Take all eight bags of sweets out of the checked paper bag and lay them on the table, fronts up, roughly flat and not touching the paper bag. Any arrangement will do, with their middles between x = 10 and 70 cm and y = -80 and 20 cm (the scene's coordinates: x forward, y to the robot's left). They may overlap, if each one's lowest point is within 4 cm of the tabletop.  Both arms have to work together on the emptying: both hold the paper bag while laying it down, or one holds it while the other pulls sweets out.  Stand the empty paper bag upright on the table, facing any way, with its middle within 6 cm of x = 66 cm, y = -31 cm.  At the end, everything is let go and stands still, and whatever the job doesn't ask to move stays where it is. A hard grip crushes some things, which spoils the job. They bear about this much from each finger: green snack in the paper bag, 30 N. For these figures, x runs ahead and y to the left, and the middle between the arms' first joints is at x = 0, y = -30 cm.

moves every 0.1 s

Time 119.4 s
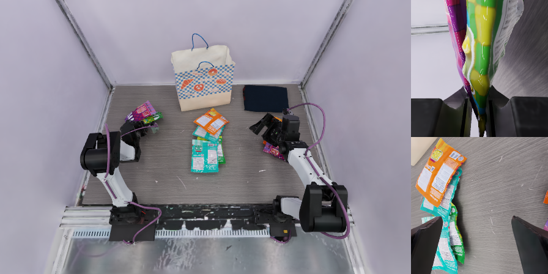C560 R550707380468557576575565483085 L398725405486532594517594470013

R445499517495481528500 L500510498495501501490
R446498516495481528500 L500510497495500500490
R447497516495481529500 L500510497496500500490
R447496515495481529500 L501508497497500500490
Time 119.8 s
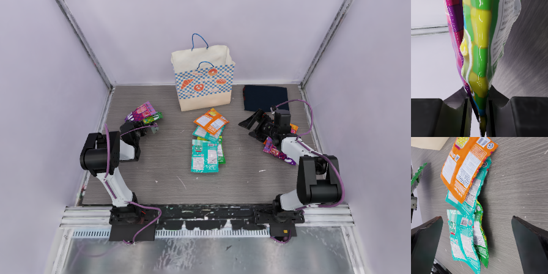C560 R538710387445551566559580487085 L397726405486534593516594468013

R449501514495483528500 L501507497
R451506512494484526500 L501506497
R461505507496487521500 L501505497
R471512504496491517500 L501504497
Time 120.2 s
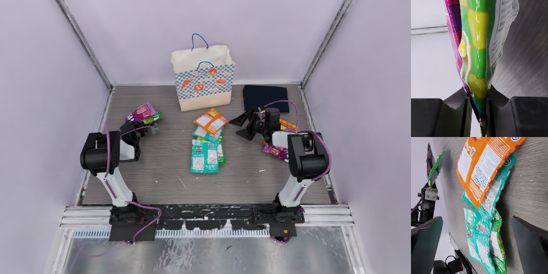C560 R527716392429542557542590487085 L397726405486535593516593468013

R478518502496494514500 L501504498
R482519501496495511500 L501503498
R480525500495496509500 L501503498
R478526502496497508500 L501502498
